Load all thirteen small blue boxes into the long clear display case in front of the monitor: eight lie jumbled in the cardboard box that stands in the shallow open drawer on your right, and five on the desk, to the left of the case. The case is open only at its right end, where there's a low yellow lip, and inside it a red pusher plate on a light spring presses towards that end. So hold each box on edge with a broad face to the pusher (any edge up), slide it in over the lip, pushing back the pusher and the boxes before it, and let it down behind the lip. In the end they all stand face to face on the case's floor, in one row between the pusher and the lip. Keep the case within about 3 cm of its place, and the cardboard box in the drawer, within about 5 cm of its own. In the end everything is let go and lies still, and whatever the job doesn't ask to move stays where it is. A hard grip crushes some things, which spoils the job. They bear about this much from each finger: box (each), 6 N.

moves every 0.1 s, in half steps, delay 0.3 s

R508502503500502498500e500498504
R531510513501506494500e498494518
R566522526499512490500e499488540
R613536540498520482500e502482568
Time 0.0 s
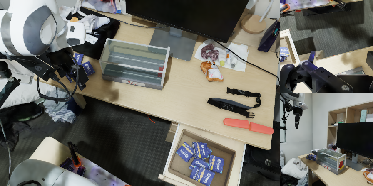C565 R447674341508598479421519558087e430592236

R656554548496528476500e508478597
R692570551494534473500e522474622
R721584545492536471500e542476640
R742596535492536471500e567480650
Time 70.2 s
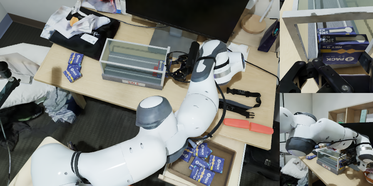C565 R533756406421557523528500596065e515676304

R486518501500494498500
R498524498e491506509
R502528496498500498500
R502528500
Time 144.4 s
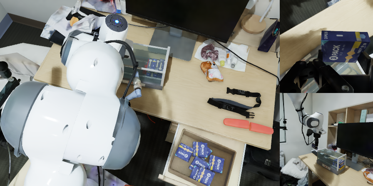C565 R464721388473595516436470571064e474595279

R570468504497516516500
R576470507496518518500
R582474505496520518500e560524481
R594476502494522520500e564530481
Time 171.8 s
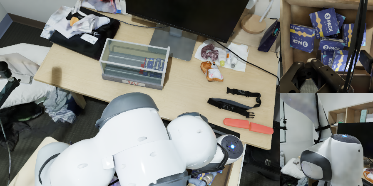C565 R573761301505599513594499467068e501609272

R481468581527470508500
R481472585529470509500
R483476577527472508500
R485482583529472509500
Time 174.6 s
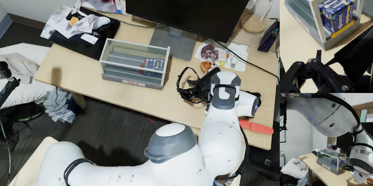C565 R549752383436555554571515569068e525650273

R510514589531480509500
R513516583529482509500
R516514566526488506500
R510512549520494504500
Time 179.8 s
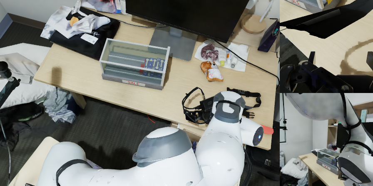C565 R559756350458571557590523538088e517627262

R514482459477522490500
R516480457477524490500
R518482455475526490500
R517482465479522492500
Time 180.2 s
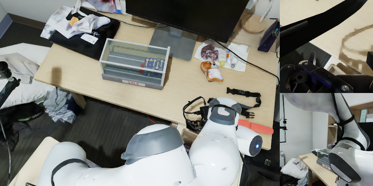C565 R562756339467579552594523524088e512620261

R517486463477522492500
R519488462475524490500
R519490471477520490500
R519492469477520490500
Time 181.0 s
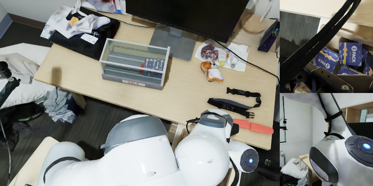C565 R567758312487592537598518488088e503610263

R522506478477516490500
R522510476477518490500e500502526
R522516474475520490500
R522516480477516492500
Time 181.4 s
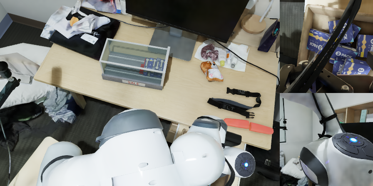C565 R569760299495597525595512472088e501608265

R522526482477518492500
R523532486479516490500
R525538490479516490500
R523534512485508493500
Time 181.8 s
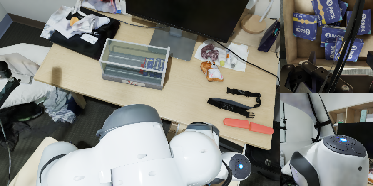C565 R571763287501599513591505458088e501608268

R522540522490502495500
R523544530492498495500
R524546528494496495500
R523544530496494496500
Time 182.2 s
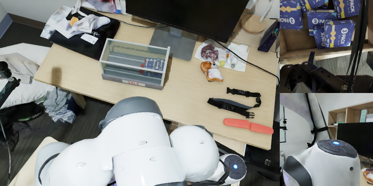C565 R571766279504600504586498449088e502609271

R525542534496492498500
R527534540498492498500
R528532545498490498500
R530532549500490496500
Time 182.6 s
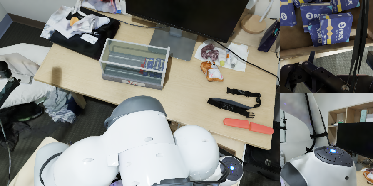C565 R571770275505600500584496446088e504612273

R528534549500490496500
R528536549500490498500
R528534551500490498500
R530528553500490498500
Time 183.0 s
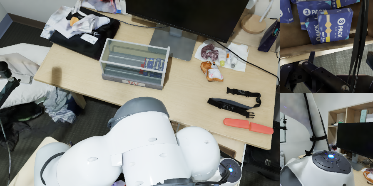C565 R571772274505600499583495445088e505613273

R530524553502490498500
R529520555502490498500
R529518555502490498500
R529518555502490498500
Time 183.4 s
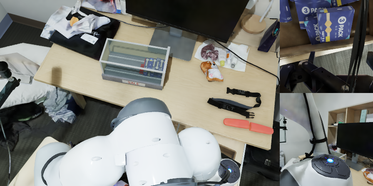C565 R570774273505600499583495445088e506614273

R526518550502490498500
R519514538502494498500
R512508521
R508502505
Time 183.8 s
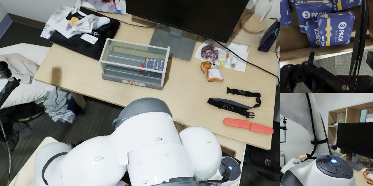C565 R572775277505600500585495448088e507616274

R504496496
R500494496
R498494496
R496494496
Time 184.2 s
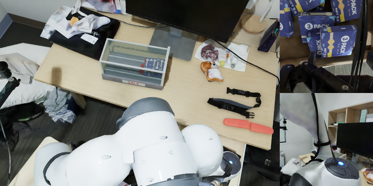C565 R574777281506600500586495449088e509618275

R496494496
R496494496
R496494498
R496494498
R496494500
R496494500
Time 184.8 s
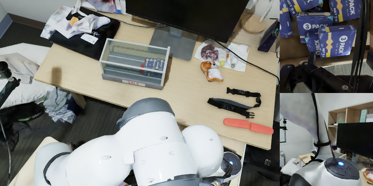C565 R575777280506600500586495449088e509618275

R496512502
R498526504498500498500
R499536506
R501544508
R501540508
R505540510
R509538511
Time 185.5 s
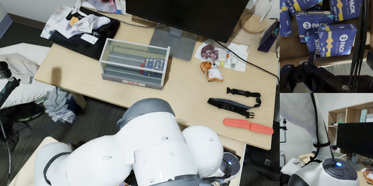C565 R574778280507600500586494449088e510619275

R511536511
R513538513
R513536511
R513534511
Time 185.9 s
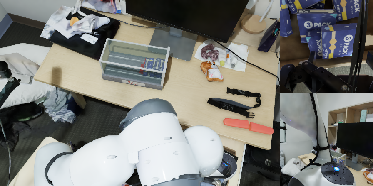C565 R573781280507600500586494449088e511621275

R513534511
R513530511
R513526509
R511524509
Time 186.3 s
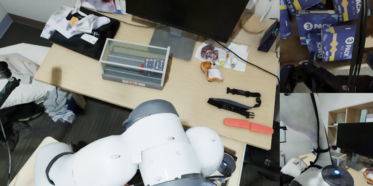C565 R573783280507600500586494449088e512622276

R511520509
R511520509
R511520509
R509520507
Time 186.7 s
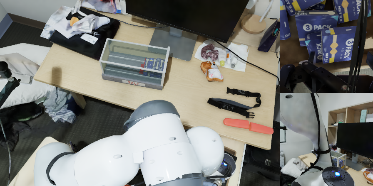C565 R573784280507600500586494449088e513624276

R506516505
R504508502
hold
R502496498
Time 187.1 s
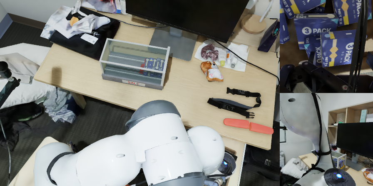C565 R574786282507600499586494449088e514625277

R500494496
R498494496
R496496496
R496496496
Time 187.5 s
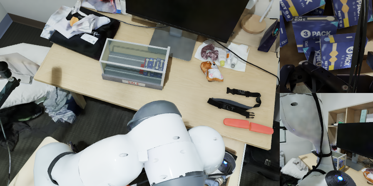C565 R575787282507600499586493449088e514626277

R496496498
R496496498
R496496500
R496496500
R496496500498500500480
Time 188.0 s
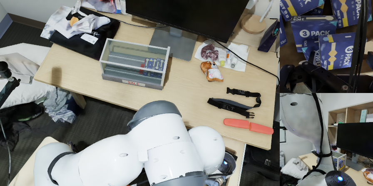C565 R575787282507600499585493448088e514626277

R496496500498500500480
R496496500500500500484
R496496502500500500494
R496496500
R498496500
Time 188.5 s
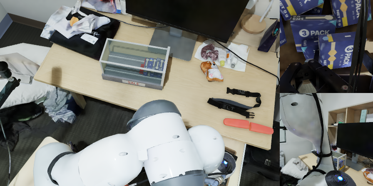C565 R575787281507600499585493449071e514626278

hold
hold
hold
hold
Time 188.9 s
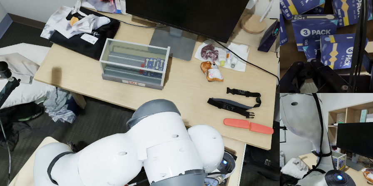C565 R575787281507600499585493449068e514626278

hold
R502482502
R504462504
R505432508
R503410512
R495426510
R489450507
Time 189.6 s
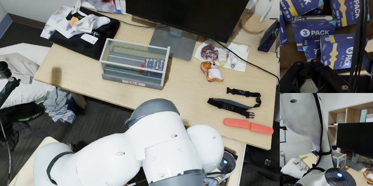C565 R576783282509600499585492449068e512623278

R486478501499500506500
R486496497499500506500
R490504495497500506500
R496504498
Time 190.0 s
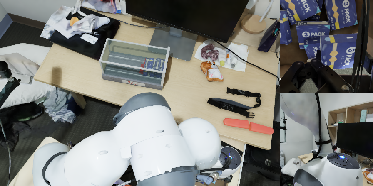C565 R577773284510600500585491449068e507617278

hold
R504500502
R506500503
R508498503
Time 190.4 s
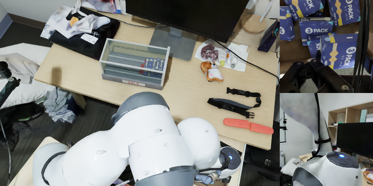C565 R575774283507600499586493449068e507617278

R506500501
R506500501
hold
hold
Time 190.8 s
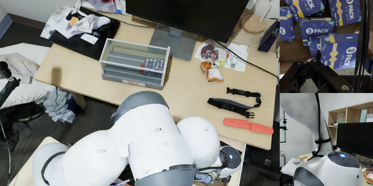C565 R575774283507600499586493449068e507617278

hold
hold
R499476516502500502500
R499448532504498502500
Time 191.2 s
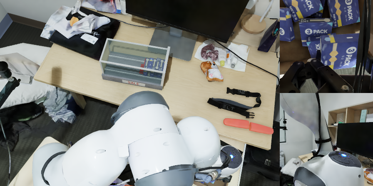C565 R576774283507600499586493449068e506616278

R494426566514484503500
R486410591524474506500
R477418600529466509500
R474430594531464509500
R478450572528468506500
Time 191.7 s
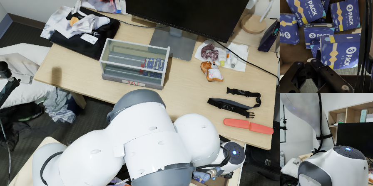C565 R576769289506600501587496452068e504614278

R478464572528468506500
R477472580530468507500
R481476577528470506500
R483476581528470506500
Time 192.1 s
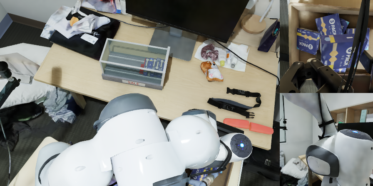C565 R573759304499599516595506468068e500608272

R482478587530468507500
R487484579528472504500
R487488585530472505500
R486494591532470507500
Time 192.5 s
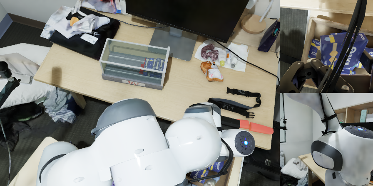C565 R569756314492597525598512482068e500608269

R489498583530474507500e539532471
R490498589532472507500e545540472
R492500594533470509500
R495500584532474507500
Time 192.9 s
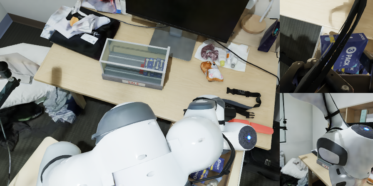C565 R565753327483592534599517501068e502609268

R494500590534472507500
R492500596536470507500
R494498590532474507500
R496498594534474507500
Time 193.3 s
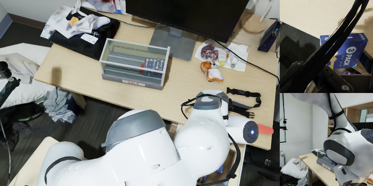C565 R562752337475588541597520516068e506613266

R494498598536472507500
R496498588532474507500
R496500592534472507500
R496500598534470507500
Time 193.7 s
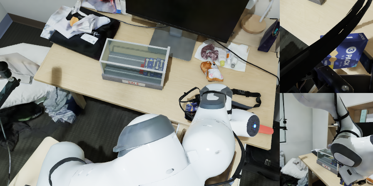C565 R558751351463580547591521534068e512620266

R498500590532474507500
R498502596532474507500
R497502602534472507500
R500502592532474507500
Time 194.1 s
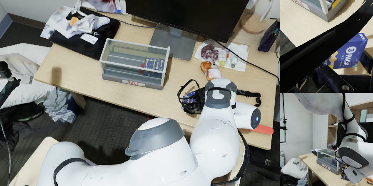C565 R554751362453572550584520550068e517628267

R500504598532474507500
R499504600533472509500
R502504593532476507500e529610535
R504506599533476509500
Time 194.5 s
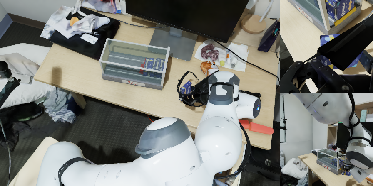C565 R551750374442564550575517564068e521638272

R505508603535474509500
R510510593533478509500
R508520597533480509500
R506526595533482509500
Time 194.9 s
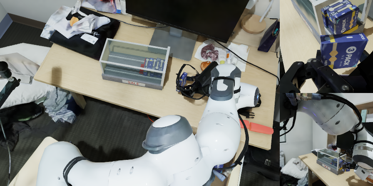C565 R548750385433557547564513576068e524649277

R506528591531484509500
R512526571526492506500
R505526555520498504500
R501520538516500501500
